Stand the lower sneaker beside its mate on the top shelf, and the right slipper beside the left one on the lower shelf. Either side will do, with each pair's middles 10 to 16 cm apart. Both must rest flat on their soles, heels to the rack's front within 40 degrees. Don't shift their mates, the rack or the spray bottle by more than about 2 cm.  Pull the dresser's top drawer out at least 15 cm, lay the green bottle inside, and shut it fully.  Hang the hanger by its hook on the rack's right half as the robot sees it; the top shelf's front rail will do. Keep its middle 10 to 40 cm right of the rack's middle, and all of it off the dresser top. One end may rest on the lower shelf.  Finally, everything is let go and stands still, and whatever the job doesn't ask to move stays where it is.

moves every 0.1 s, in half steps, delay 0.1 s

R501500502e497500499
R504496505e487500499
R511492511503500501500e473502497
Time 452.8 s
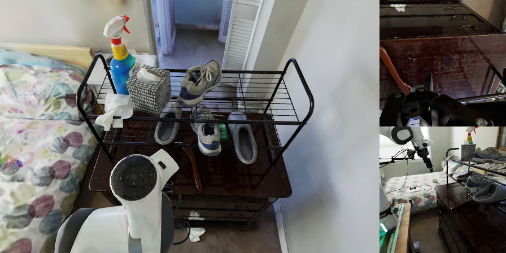C553 R473658305486595529401487496088e506578170

R517486517e454502496
R525480527505498502500e431504498
R531474535507498502500e413506501
R536470544510496503500e398508507
R540468549511496502500e385510513
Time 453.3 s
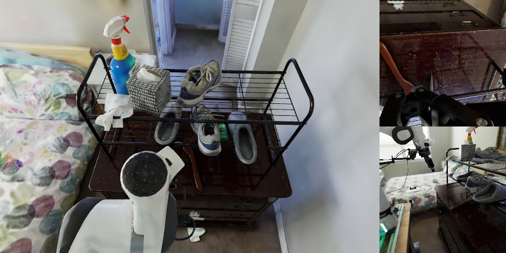C553 R476656308484594531401485496088e498578170

R542468555513494501500e375514526
R546470560515494499500e369516537
R550474564516492498500e365520551
R554480569518492497500e365522566
R561486575519492495500e367524584
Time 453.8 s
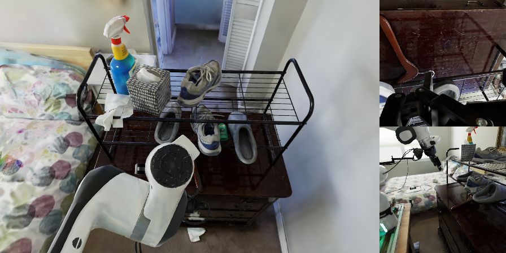C553 R484653319482590539402483493088e477580177

R567492580519490495500e373526599
R573498586521490492500e383528615
R581504589522490491500e394530626
R588508591524492489500e410532635
R593514589524492489500e425534640
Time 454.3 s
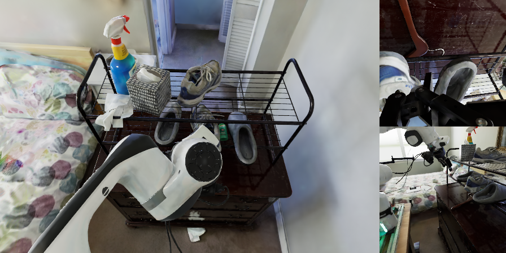C553 R497655334482584550402486487088e458583195

R596518585523492487500e440536640
R601522579523494487500e452536640
R603524574522494485500e466536635
R600524567522496485500e477536626
R595524558520496484500e486534615
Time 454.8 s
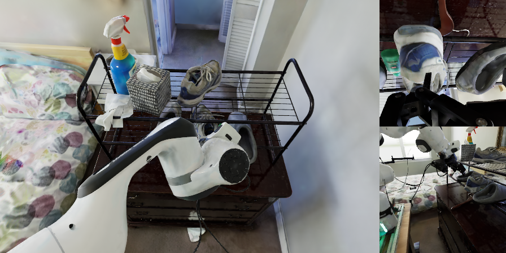C553 R516660348485577562402494483088e449587219

R585520549516498485500e493532599
R573516541514498486500e496530585
R556510534511498489500e496528568
R538506526509498490500e495524549
R520500520506498493500e492520531
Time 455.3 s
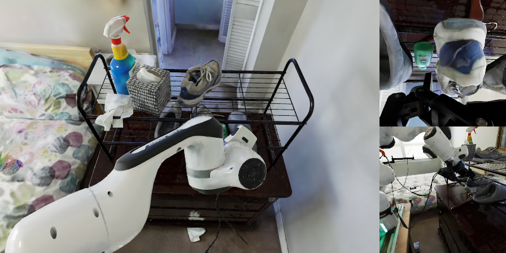C553 R531665354489572569401501484088e450590234

R508496516504498494500
R503494514502496495500
R502492512502496495500
R504494511
R504494509
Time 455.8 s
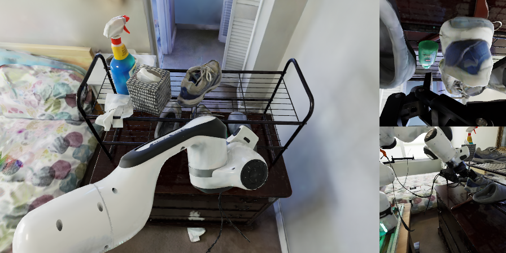C553 R532666355490571569401502483088e450591236

R505496509
R504498505
R503500503
hold
hold
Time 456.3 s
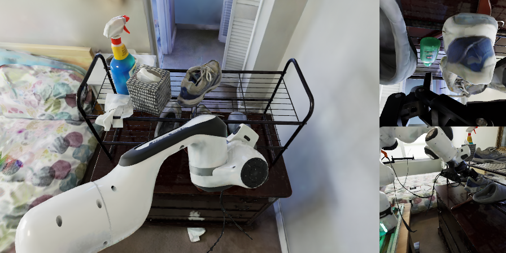C553 R533665356490571570402504482088e449592238

hold
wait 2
R494498500499496503500
R489498498498492505500
R485498499498488507500
R485498499497486508500
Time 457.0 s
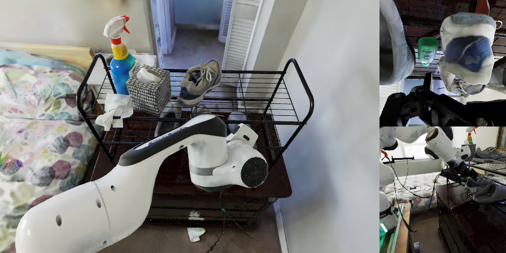C553 R532665356489571570402504480088e449592238

R486514514498490505500
R485530529498492505500
R486544542498494505500
R487550550
R492540546
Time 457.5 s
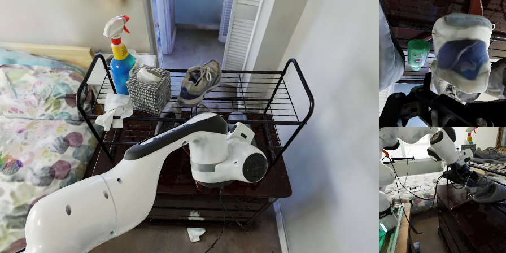C553 R529670360483572568403501475088e450592242

R495530543
R498518533
R498508524
R499502515
R502496510
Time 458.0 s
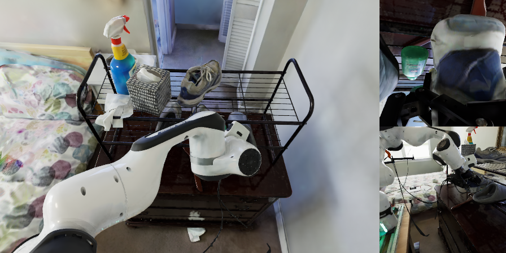C553 R527676365482572567403500474088e452594248

R501494508
R500494506
R502494506
R500496504
R499496503502500499460
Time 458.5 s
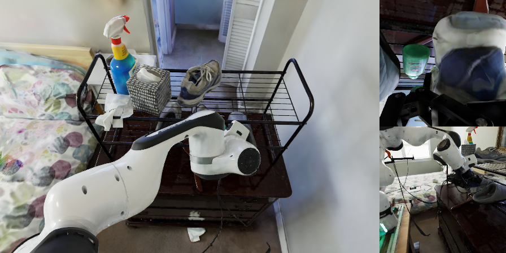C553 R528676366483572567403500475088e453593248

R498498501500500500460
R498498501500500500460
R497500499500500500460
R497500499499500498460
R497500499499500498460
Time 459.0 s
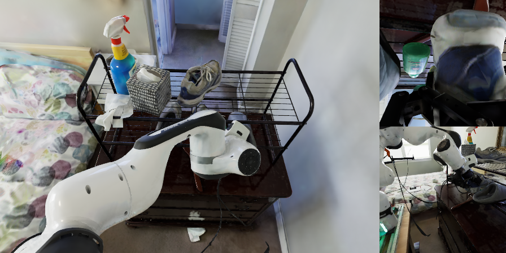C553 R528676367482571568403500475084e455591248

hold
hold
hold
hold
hold
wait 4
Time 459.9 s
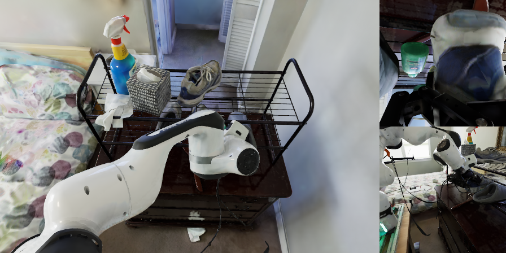C553 R527676367483571568403500475084e454591247

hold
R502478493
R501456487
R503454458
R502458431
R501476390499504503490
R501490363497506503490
